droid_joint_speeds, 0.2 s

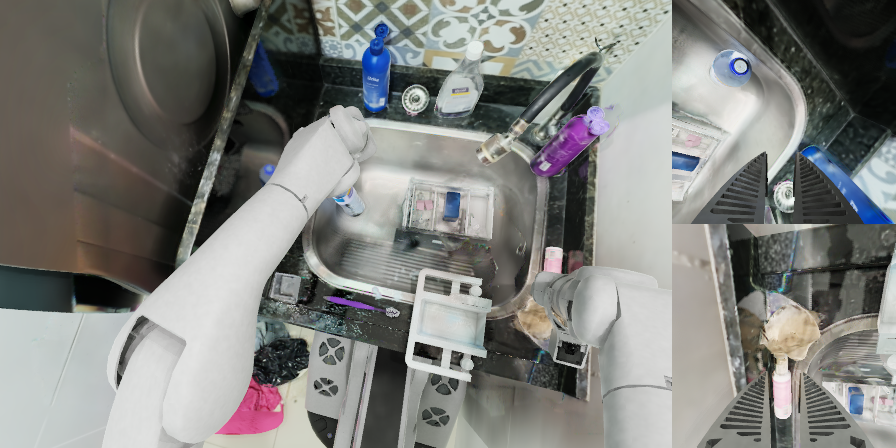R joints 89 22 175 -106 10 43 -1, 476 -263 290, 18 -25 -95, 4 97 -25, 39. L joints -62 3 164 -69 63 -30 20, 749 174 304, 52 -2 -85, 69 60 41, 35. Camera 354 65 1027, 23 16 -96, 22 -97 -11

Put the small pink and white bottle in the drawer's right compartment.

[-0.02, 0.00, 0.00, 0.00, -0.01, -0.02, 0.00, 0.67, 0.00, 0.00, 0.00, 0.00, 0.00, 0.00, 0.00, 0.70]
